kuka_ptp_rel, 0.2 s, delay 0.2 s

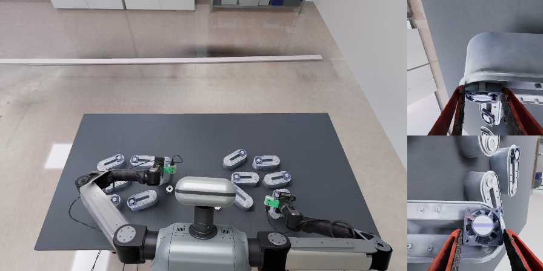R joints 2 88 -23 -86 -67 6, 302 -384 161, 71 -1 -71, 70 -10 70, 38. L joints -22 130 -43 65 90 5, 453 249 157, 68 5 -73, -73 7 -68, 38. Camera -129 7 1303, 57 1 -82, 5 -100 2

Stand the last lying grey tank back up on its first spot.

R: PTP_REL {A1 -0.55, A2 -0.42, A3 -0.60, A4 -1.47, A5 0.46, A6 9.17}
R: GRIP(0.0)
L: PTP_REL {A1 -0.59, A2 -0.32, A3 0.39, A4 -2.25, A5 0.00, A6 8.04}
L: GRIP(0.0)
